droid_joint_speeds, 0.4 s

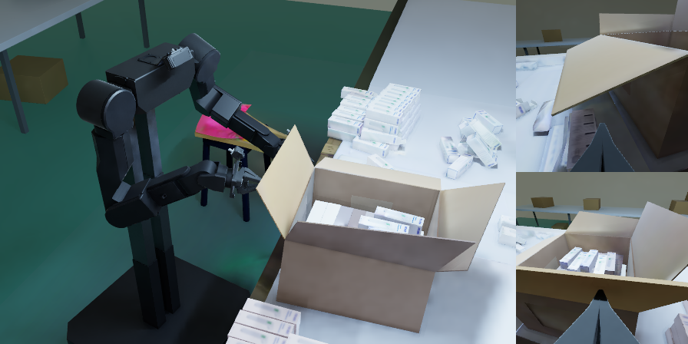R joints 3 -3 21 -122 1 5 39, 506 -18 368, 90 41 -14, 42 -91 0, 0. L joints -25 -34 6 86 32 -8 22, 441 427 175, 100 -3 -6, -3 -100 -2, 0. Torso joints 0. Base. Camera 1149 -1087 1266, -44 70 -56, 85 53 0

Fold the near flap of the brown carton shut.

[-0.47, -0.03, 0.08, 0.24, -0.08, -0.17, 0.30, 1.00, 0.03, 0.02, -0.02, -0.11, -0.01, -0.01, 0.04, 1.00, 0.000, 0.000, 0.000, 0.000]
